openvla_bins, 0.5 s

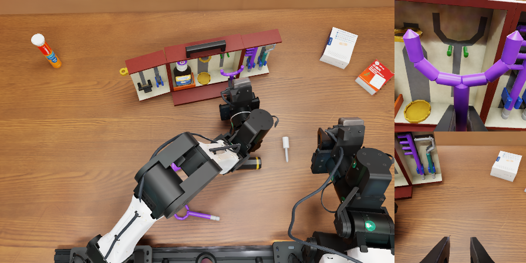R 291 5 758, -4 -67 74, 100 -4 2, 20. L 95 -131 903, -17 -87 45, 98 -20 -1, 10. Camera 919, 0 -32 -95

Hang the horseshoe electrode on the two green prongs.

128 128 128 128 128 128 52 116 121 136 124 123 126 0
